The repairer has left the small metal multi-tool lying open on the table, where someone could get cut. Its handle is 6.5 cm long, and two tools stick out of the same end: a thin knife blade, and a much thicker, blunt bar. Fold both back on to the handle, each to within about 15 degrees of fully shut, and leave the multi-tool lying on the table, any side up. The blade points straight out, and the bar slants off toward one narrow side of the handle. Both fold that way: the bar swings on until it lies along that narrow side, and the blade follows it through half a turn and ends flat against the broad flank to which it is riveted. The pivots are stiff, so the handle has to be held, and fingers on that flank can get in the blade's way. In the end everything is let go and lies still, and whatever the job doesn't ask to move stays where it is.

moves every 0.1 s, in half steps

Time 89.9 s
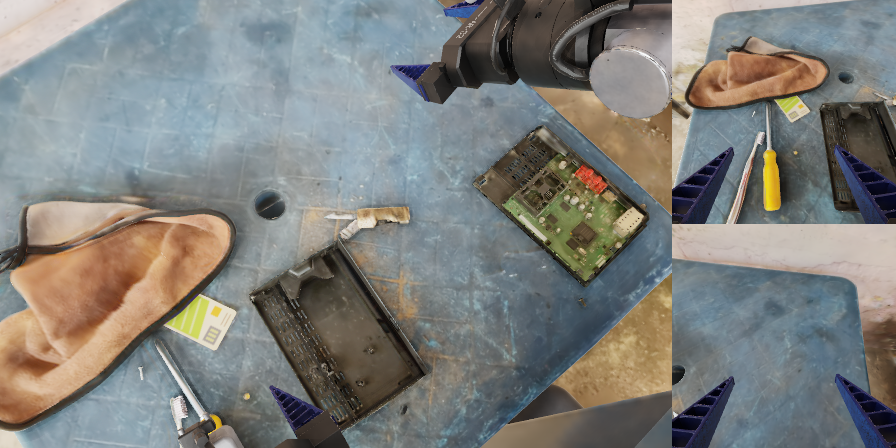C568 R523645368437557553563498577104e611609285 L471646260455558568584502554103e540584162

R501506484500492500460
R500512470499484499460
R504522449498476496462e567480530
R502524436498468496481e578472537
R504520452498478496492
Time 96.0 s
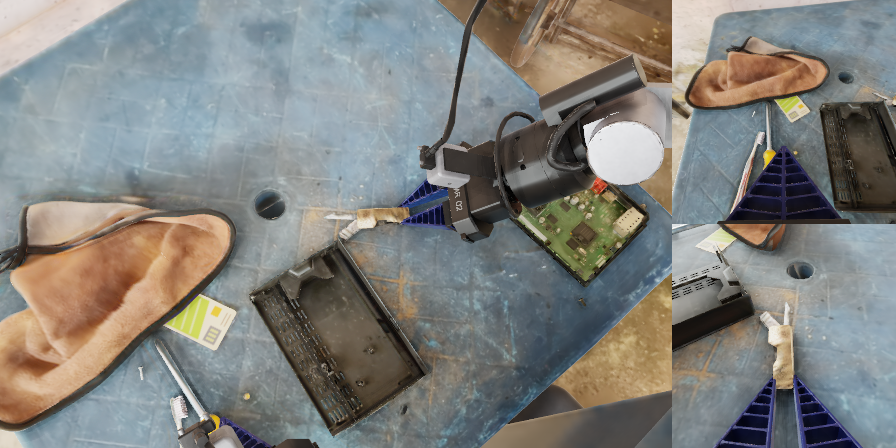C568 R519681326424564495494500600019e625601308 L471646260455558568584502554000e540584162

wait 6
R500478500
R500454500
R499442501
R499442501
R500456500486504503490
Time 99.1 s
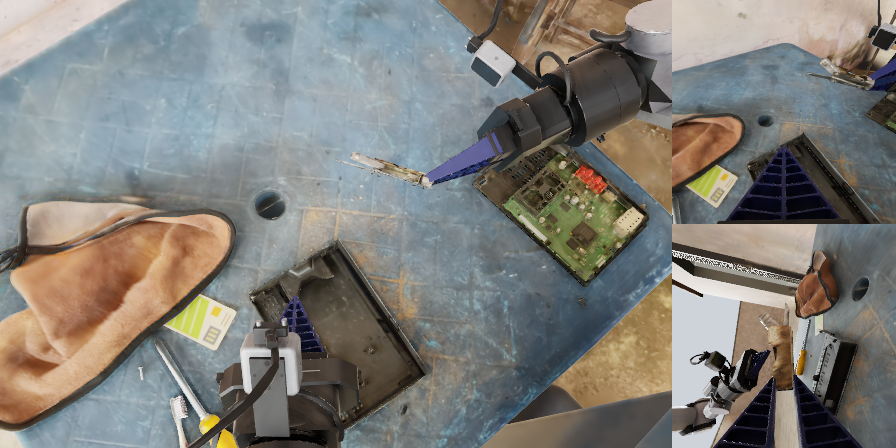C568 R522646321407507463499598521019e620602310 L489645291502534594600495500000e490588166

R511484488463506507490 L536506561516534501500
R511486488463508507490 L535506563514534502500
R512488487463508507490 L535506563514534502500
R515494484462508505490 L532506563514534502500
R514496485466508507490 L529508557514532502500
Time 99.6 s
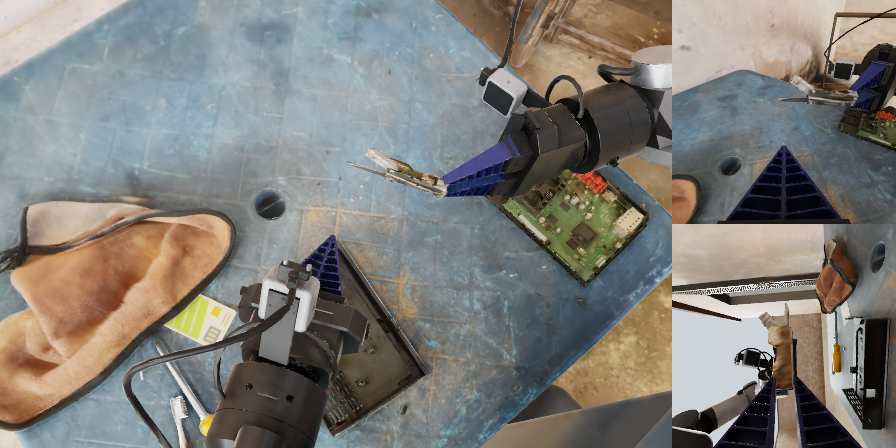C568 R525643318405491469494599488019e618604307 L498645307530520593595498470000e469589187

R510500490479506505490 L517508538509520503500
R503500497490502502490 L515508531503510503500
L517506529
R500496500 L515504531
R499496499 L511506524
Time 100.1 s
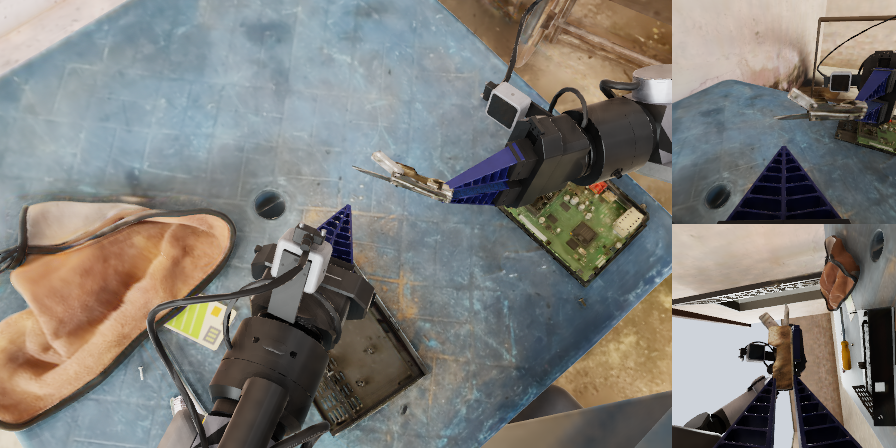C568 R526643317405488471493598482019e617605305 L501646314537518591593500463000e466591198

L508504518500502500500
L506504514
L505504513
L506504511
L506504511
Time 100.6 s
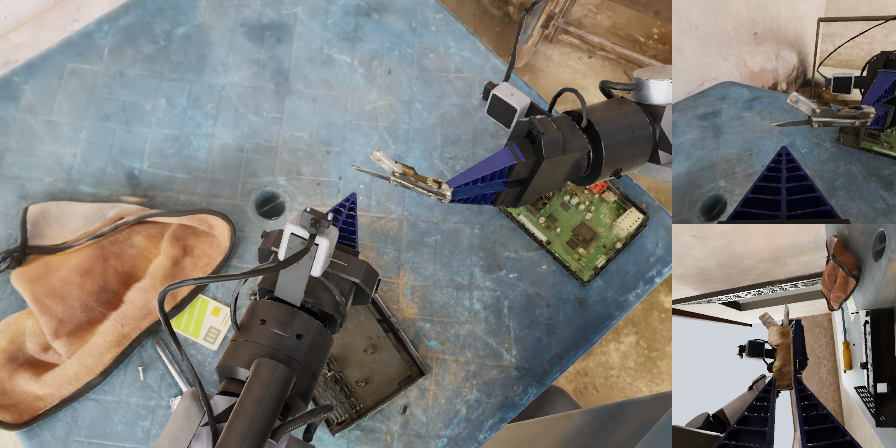C568 R526643317405487471493598482019e616605305 L503647319537517591592500462000e466592202

L506504511
L506504511
L503504506
hold
hold
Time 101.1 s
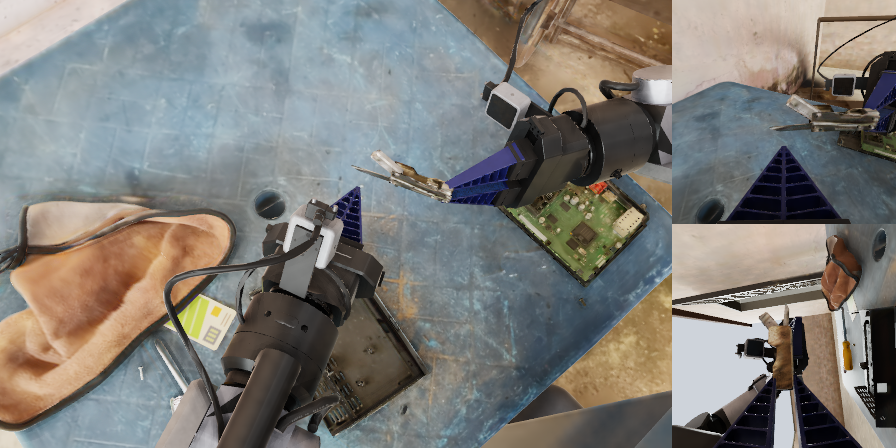C568 R526643317405487471492598482019e616605305 L504647320537517591592500462000e467593204

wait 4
L505498518506500500500
L511498535513502501500
L511490535510502501500
L505492527
L503478517
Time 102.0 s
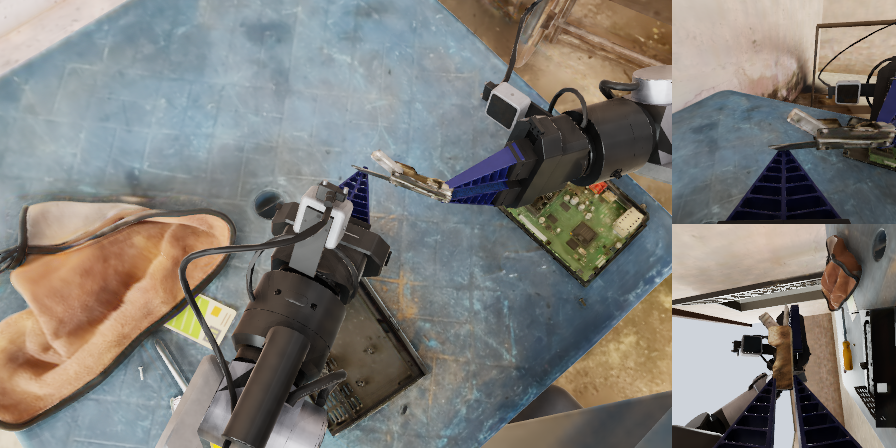C568 R526643317405487471492598482019e616605305 L506646326538513591592503461000e469596209

L502466510
L503458503
L509458503
L514460500
L520464497
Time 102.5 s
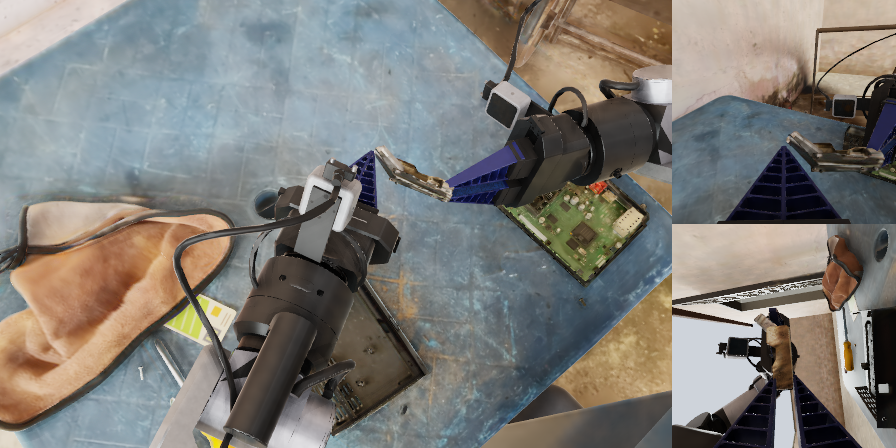C568 R525643317405487471492598482018e616605305 L508638327538514592592503461000e468594206

L528468493
L534474490
L535486489
L534496488
L532508486
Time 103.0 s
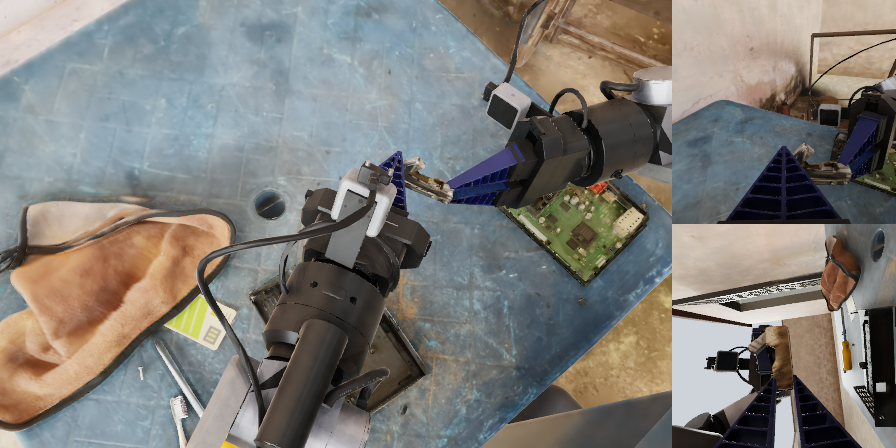C568 R526643317405488472493598481018e616605305 L515635324538513592592503461000e471596202

L528516488
L521520489
L515522490
L510518493
L505514494
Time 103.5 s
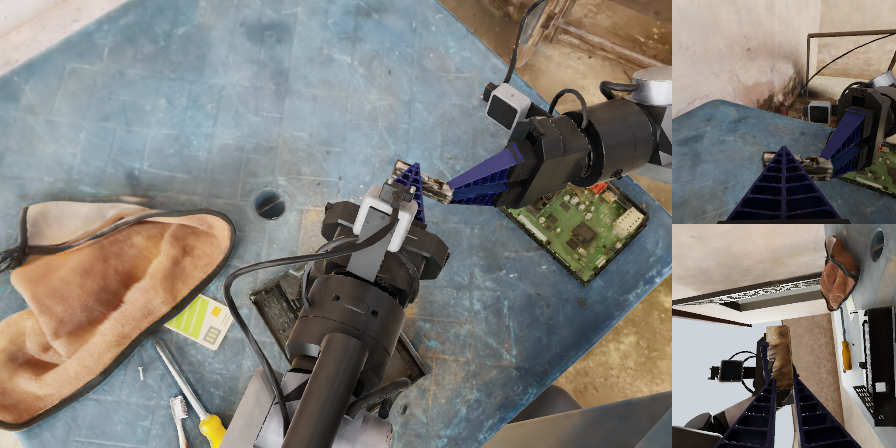C568 R526644317405488471493598481018e616605305 L519638323538512592592503461000e475599200

L503510491
L500508489
L497506480
L492504476
L492504476
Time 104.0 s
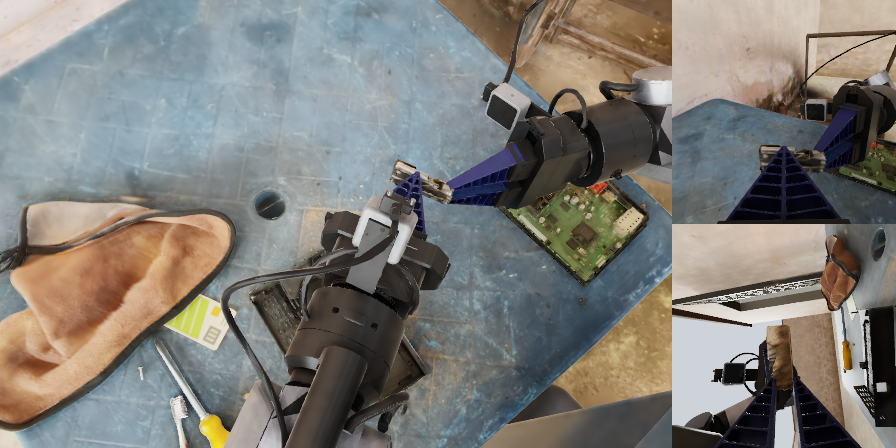C568 R526643316405487471493598481018e616605305 L519638320538512592592502461000e474598198

L491502480
L493502488
L497504494
R503504500 L499508499
R503504500 L500512500
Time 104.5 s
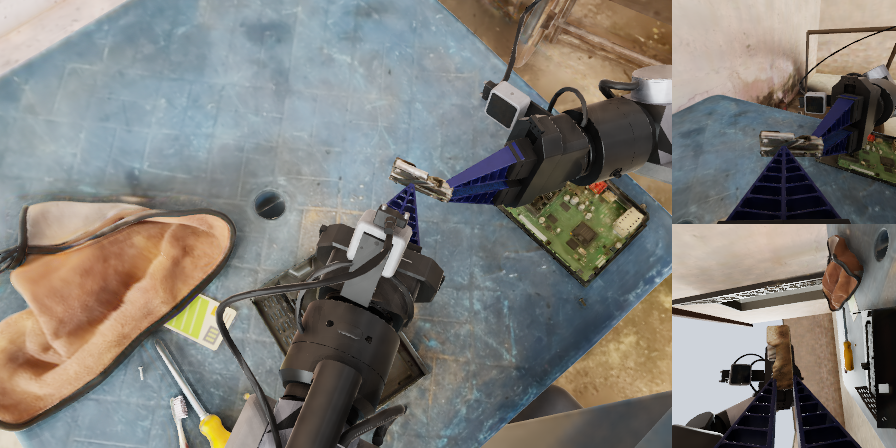C568 R525643317405487471492598482018e616605305 L518640318538513592592503461000e474597196

L503510500
L501506501
hold
hold
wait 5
L502500507503504500500
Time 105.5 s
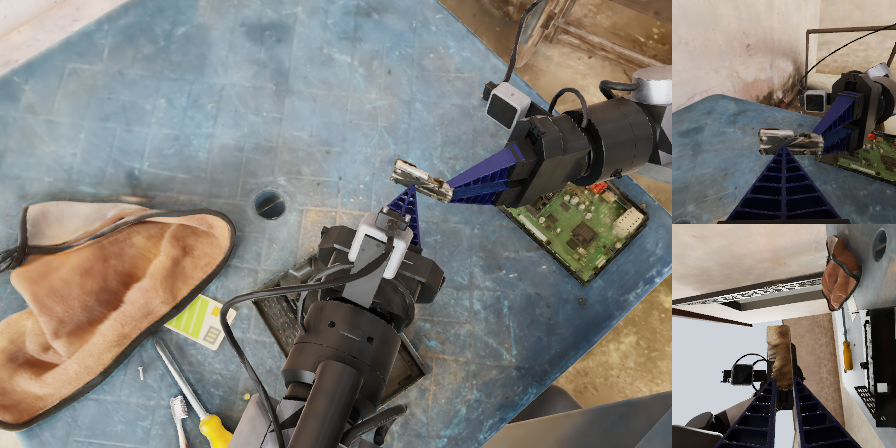C568 R526643317405487471492598481018e616605305 L518641318539512591592503461000e474598197

L506500517503510500500
L505502515500508500500
R498498496 L502500507500502503500
R498498496 L501500501502500504500
R498498496 L503504500508502515500
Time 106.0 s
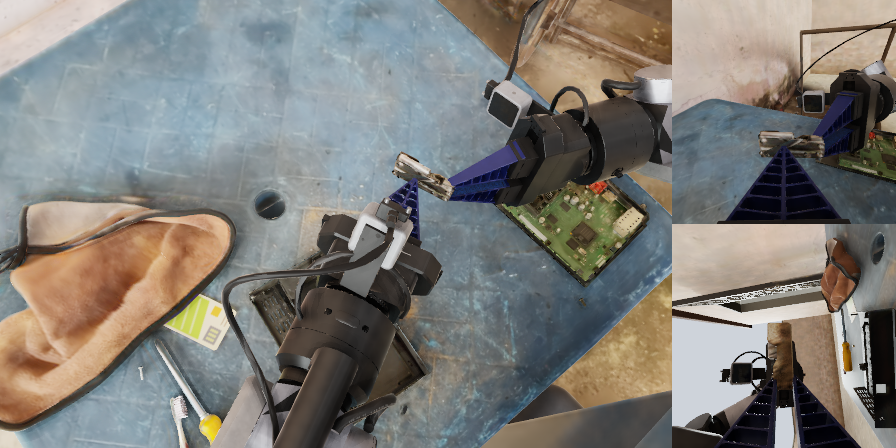C568 R526643317405487472492598482017e617605305 L519641320542512590590505457000e472597201

R498498496 L503506500514504526500
R498498496 L503508500514504529500
R498498496 L501508499514502529500
R498498496 L501508499515502531500
R498498496 L500508500515504531500
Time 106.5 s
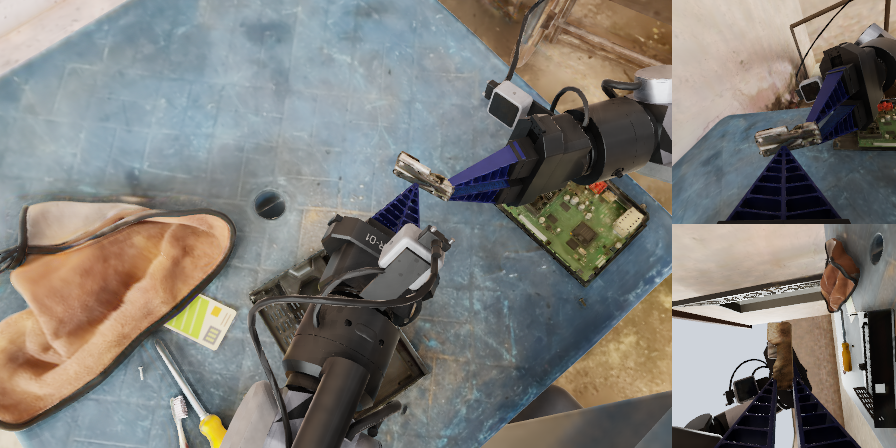C568 R526643317405488472493598482017e617605305 L519643319542512590582538457000e476599200

R498498496 L500508500514504529500
R498498496 L499508501514504529500
R497496494 L499504501509502517500
R497496494 L497502500
R497496494
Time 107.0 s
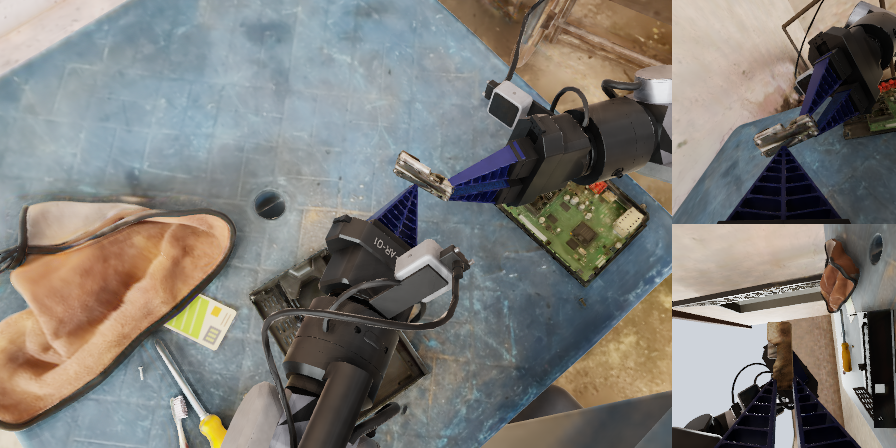C568 R526643317405488472493598482017e617605305 L519644320543511590573554459000e478600200

R498498496
R498496496
R498498496
R498498496
R498498496
R498498496
R498498496
R498498496
R498498496
R498498496 L488500475
R498498496 L476496450
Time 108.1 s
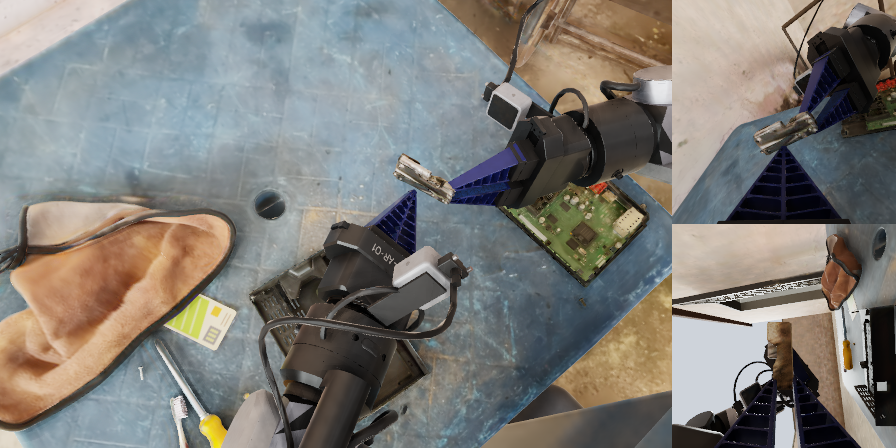C568 R526643316405487471492598481017e617605305 L519644318543511590573554459000e477600198

R496504504508500497490 L468496437
R496508507515498495490 L470492439
R497512509525494494490 L470492439
R496518510532492492490 L468492440
R493516513537490493490 L470492442
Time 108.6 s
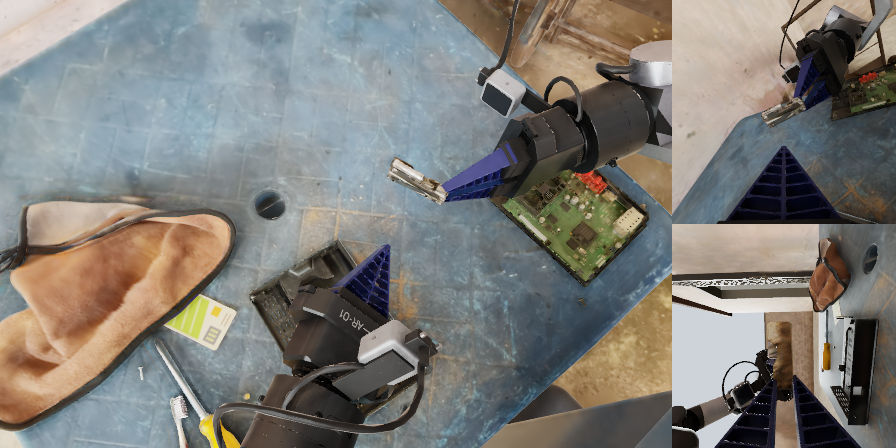C568 R525646317406498465498600501017e618603308 L510642301543511590573554458000e473592185

R492518512536490490490 L468492440
R492516512536490490490 L474494451
R493516510535490492490 L482496464
R495516511535490492490 L491496483
R495516511535490492490 L494500495
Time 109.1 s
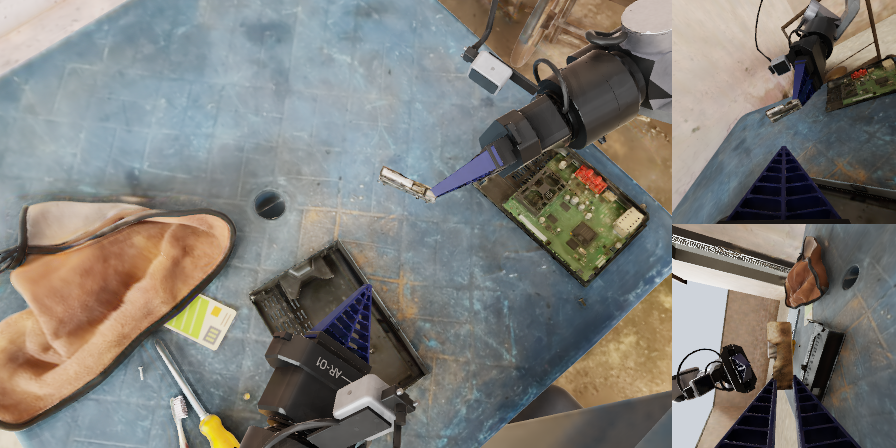C568 R523651319411519458504594533017e621600312 L506641291543511590573554458000e472587178

R493516510535492492490
R493516510535492492490
R495516509535490492490
R496518510535490492490
R495516509535490492490
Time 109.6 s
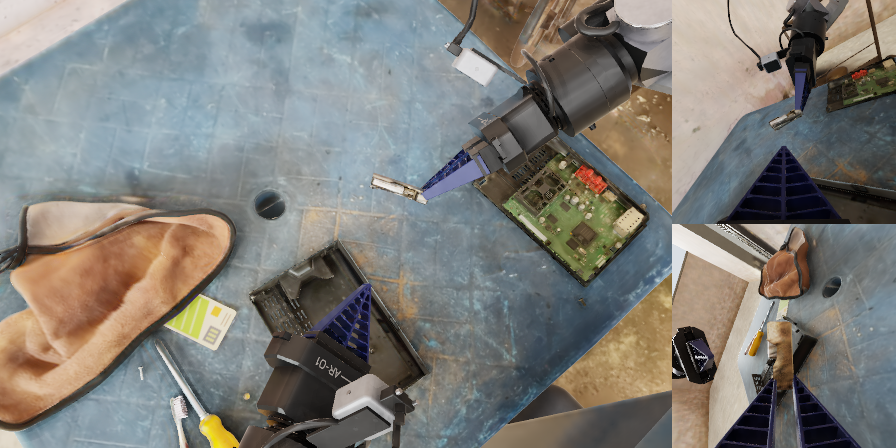C568 R521656321417539460507578562017e624598316 L506641292543511590573554459000e472587178

R495516509535490492490
R495516509535490492490e507494504
R495516509535490492490e506496503
R492514509534492493490
R496516507534492493490
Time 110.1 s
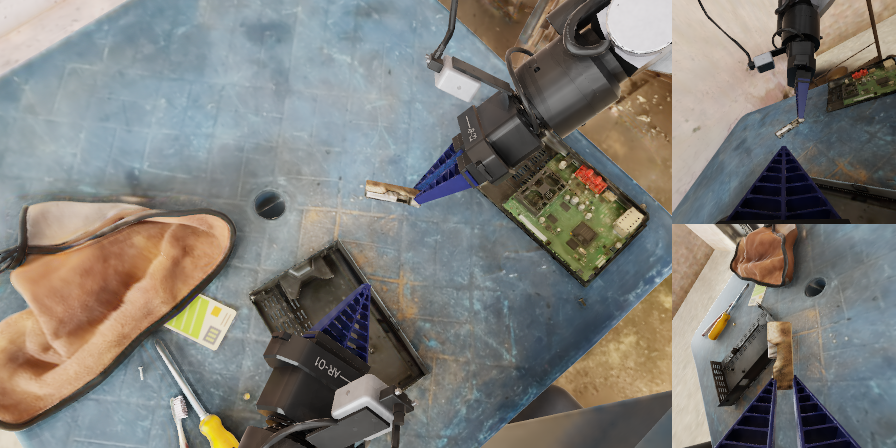C568 R520662323424557468506554584017e625596317 L506641291542511590573554459000e472587178

R496516507535490492490
R495516506535490492490
R492514506535490495490
R495514506534490493490
R496516504534490493490
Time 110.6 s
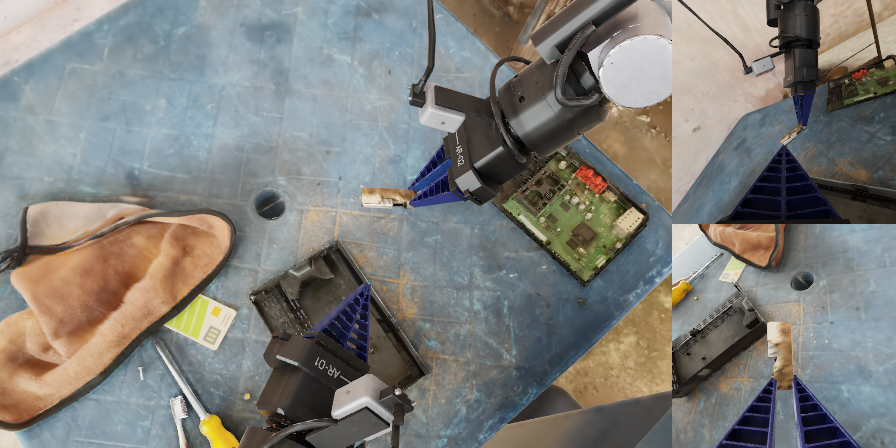C568 R520667325432571483500524597017e625595318 L506641291542511590573554459000e472587178

R494516503534490493490
R496516499532490492490
R499516499532490492490
R498524496518494495490
R500532494
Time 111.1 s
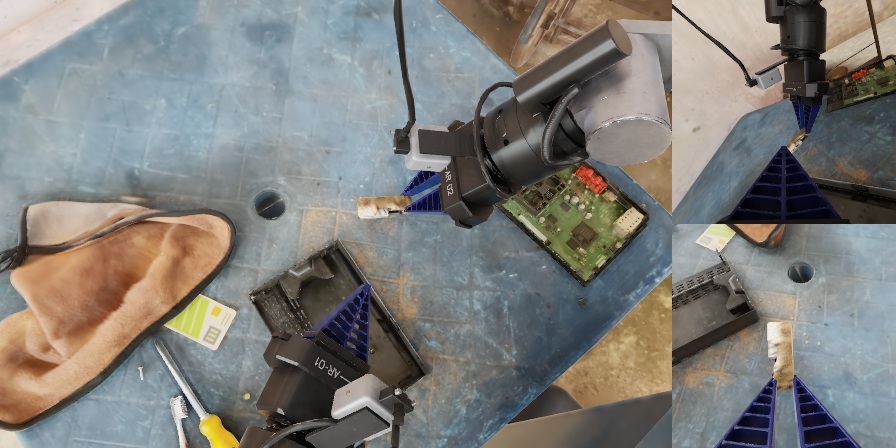C568 R519671325437577496493500600017e623598315 L506641291542511590573554459000e472587178

R501536501
R500530503
R500522503
R500512503
R499510501
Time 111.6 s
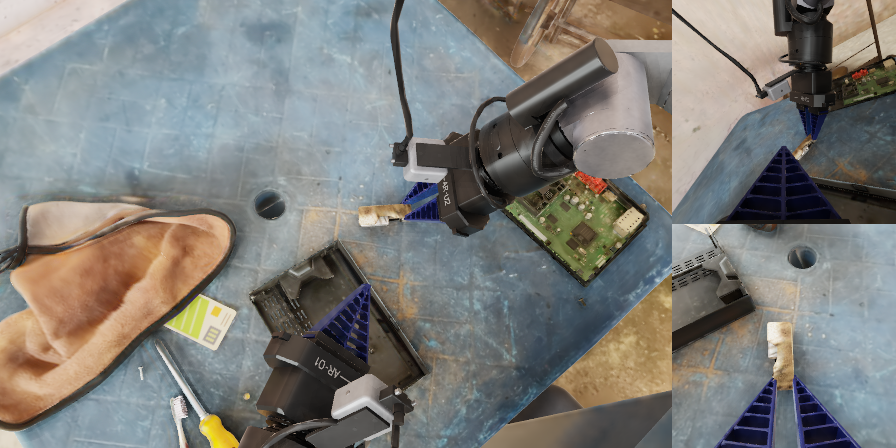C568 R519678325437578496493500600017e622600314 L506641291542511590573554459000e472587178

R499510501
R499512501
R499512501
R499512501
R499510501
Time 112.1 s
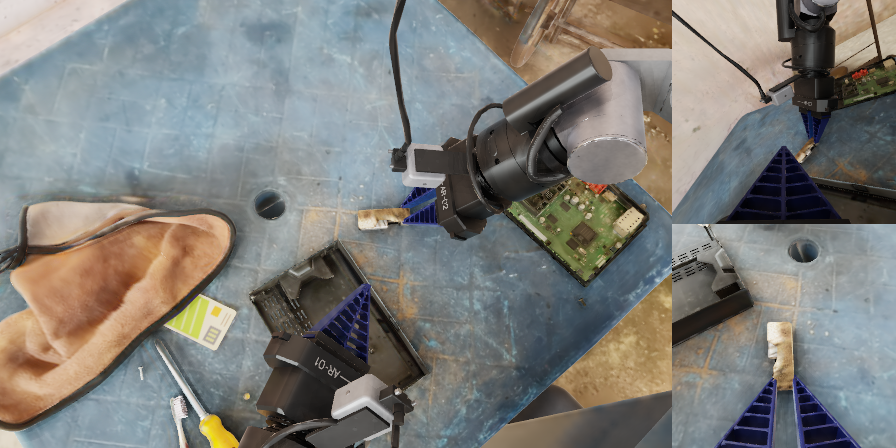C568 R519681325437578496493500600017e621600313 L506641291542511590573554459000e472587178

R499506501
hold
hold
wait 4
R501502501500500500529
R501502501500500500529
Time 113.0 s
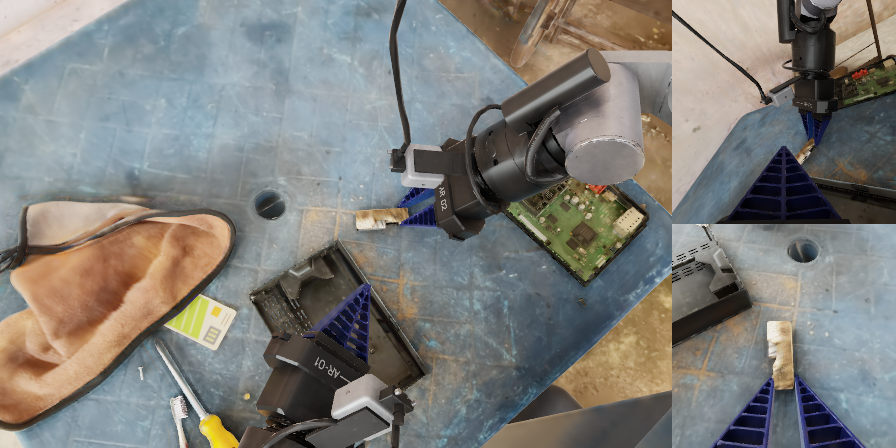C568 R519681325437578496494500600022e621600313 L506641291542511590573554459000e472587178

R501500501500500500524
R499498501501500501506
hold
hold
hold
R504486501
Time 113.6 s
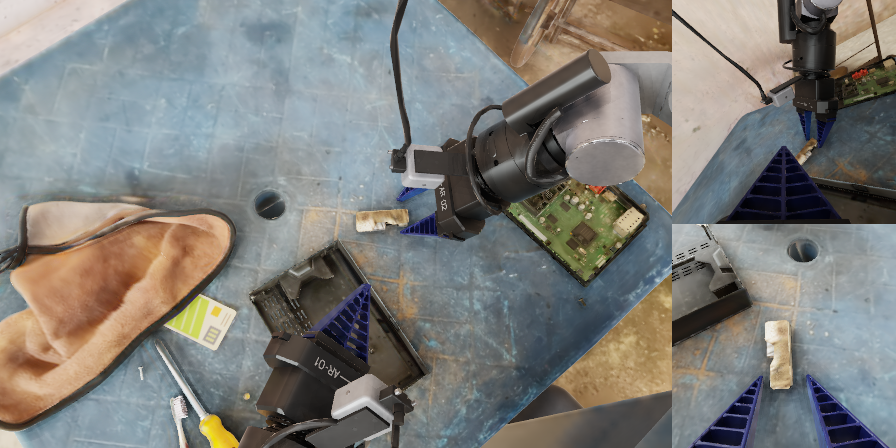C568 R519681325437577496493500600045e621600313 L506641291542511590573554459000e472587178

R510474501
R519454504
R521440504
R521434504
R521434504
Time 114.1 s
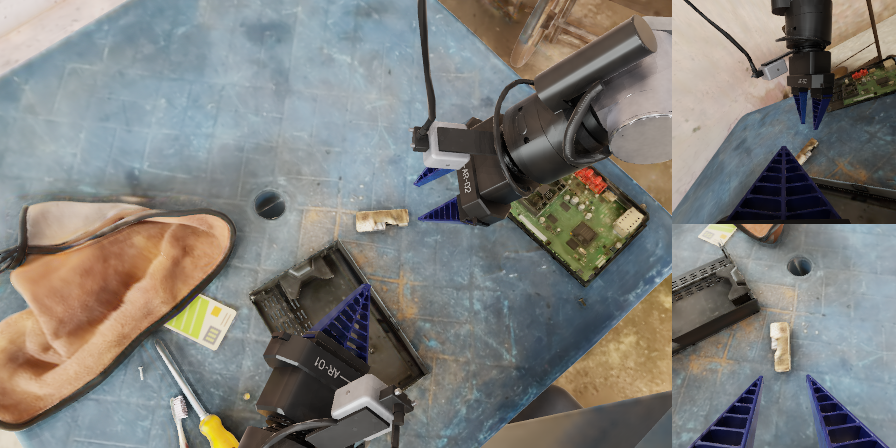C568 R524668325437577496493500600045e628596314 L506641291542511590573554459000e472587178

R513462501
R503486503
hold
hold
hold
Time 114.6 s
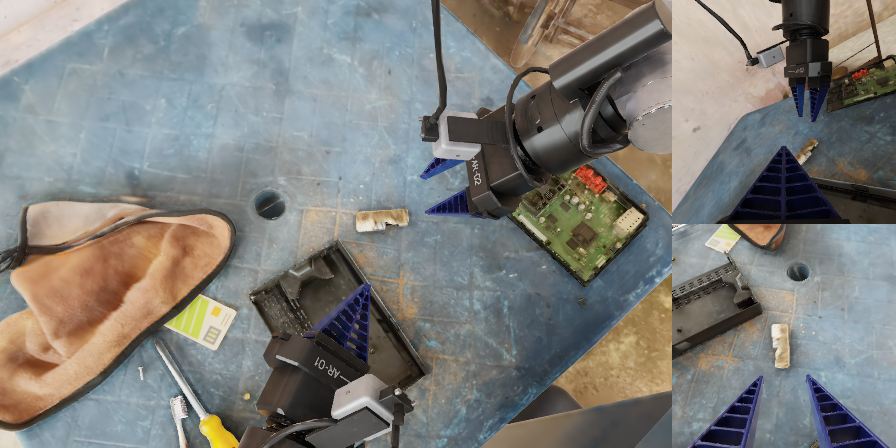C568 R525665326437577496493500600045e630595315 L506641291542511590573554459000e472587178

hold
hold
hold
hold
hold
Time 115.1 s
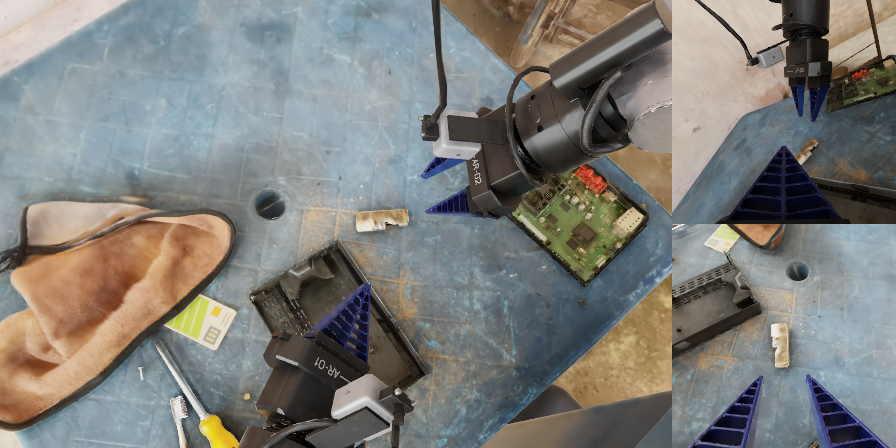C568 R525665326437577496494500600045e630594315 L506641291542511590573554459000e472587178

hold
hold
hold
hold
hold
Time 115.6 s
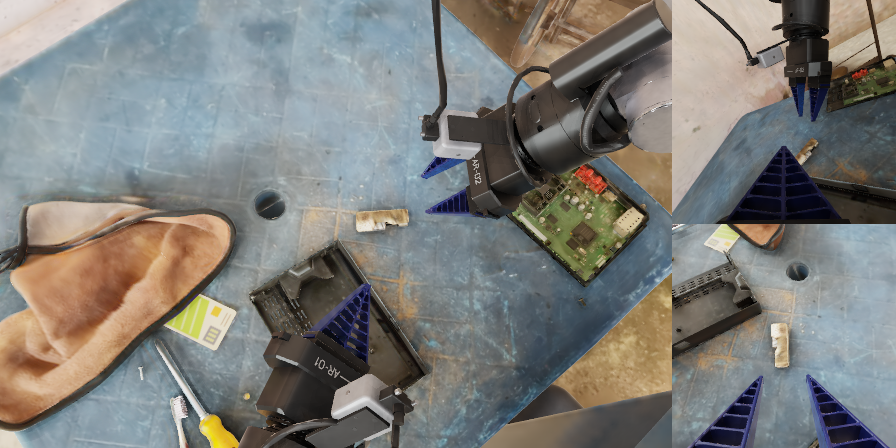C568 R525665326437577496494500600045e630594315 L506641291542511590573554459000e472587178

done
